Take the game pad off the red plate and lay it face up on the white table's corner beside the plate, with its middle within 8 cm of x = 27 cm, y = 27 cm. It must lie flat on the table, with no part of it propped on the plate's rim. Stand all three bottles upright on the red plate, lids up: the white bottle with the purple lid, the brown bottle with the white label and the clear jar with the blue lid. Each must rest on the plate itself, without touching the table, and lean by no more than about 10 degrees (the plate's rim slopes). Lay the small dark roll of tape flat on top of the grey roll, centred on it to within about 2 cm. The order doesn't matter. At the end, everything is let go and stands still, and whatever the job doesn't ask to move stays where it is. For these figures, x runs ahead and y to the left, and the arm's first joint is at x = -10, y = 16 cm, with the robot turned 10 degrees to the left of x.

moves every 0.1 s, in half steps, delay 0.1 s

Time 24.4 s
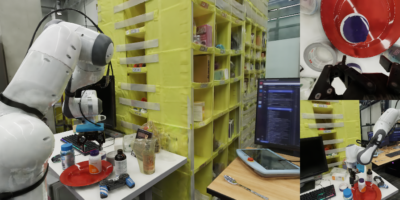C507 R413604495497600498401497484084e443472402

R480524594504504493500
R480522596505504491500
R482518591505504491500
R485518581505504491500
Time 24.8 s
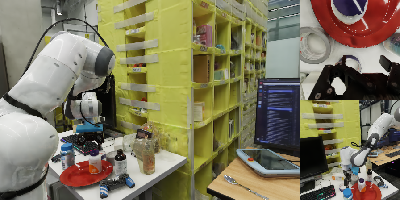C507 R409607505496600498401496484084e442479410

R491516573505502491500
R496514564505502491500
R499512556505502491500
R501508549505502491500
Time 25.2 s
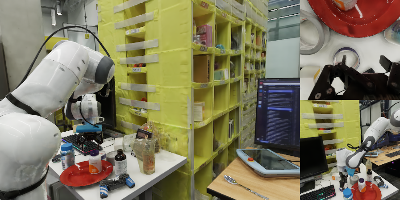C507 R406610512496600498401496484084e441485415

R501506542503502490500
R502504540503502490500
R502504540505502491500
R502504540506502489500
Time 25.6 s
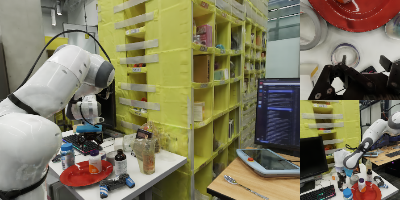C507 R405611516496600497401495485084e440489418

R504504535506502489500
R505502529506500489500
R509498524506500489500
R510498520506502489500
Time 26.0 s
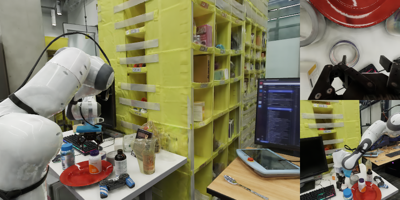C507 R404612518496600498401495485084e439491419

R510496520505502491500
R511496518505502491500
R507496517505502491500
R503498509502502494500
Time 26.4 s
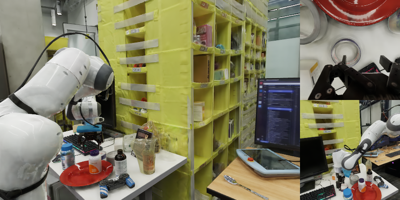C507 R405612519498600499401498485084e438491420

R501500504
hold
hold
hold
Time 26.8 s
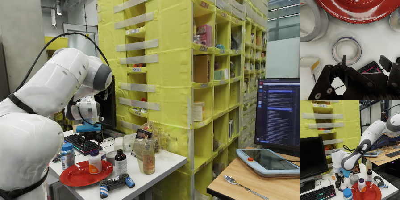C507 R405611521500600500401500486084e437491420

hold
hold
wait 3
R498514499500498500460
R499528497500498500460
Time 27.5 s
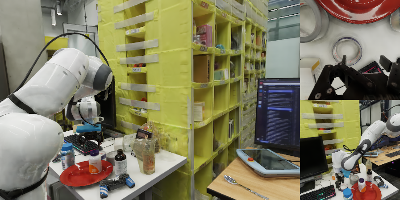C507 R405612520500600499401500486083e437491420

R498536499502500501461
R497538501502500501471
R496534505504500501480
R495528509504500501489
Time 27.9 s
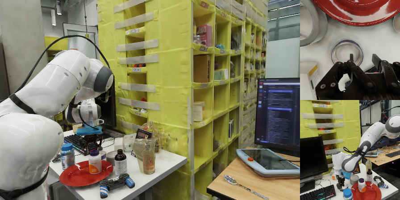C507 R405616519500600498401500486048e438493421

R495524509
R494520511
R494520511
R494518511
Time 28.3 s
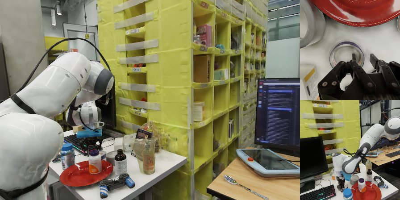C507 R405620519500600497401500485042e438495422

R494512511
R496508511
R497504510
R497502510
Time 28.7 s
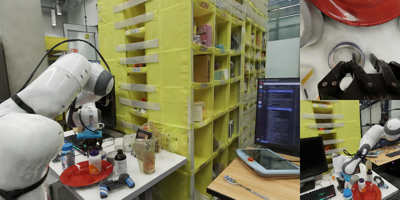C507 R405621519500600497401500485042e438496423

R497502510
R495502509
R496502507
R497500503
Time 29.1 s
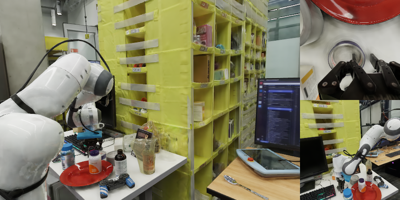C507 R405622520500600499401500486042e437496423

hold
hold
hold
hold
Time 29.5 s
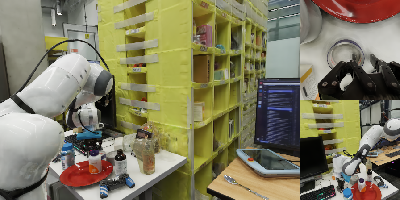C507 R404622520500600500401500486042e437497423

R501500498500500500460
R501500498500500500460
R501500498500500500461
R501500498500500500471
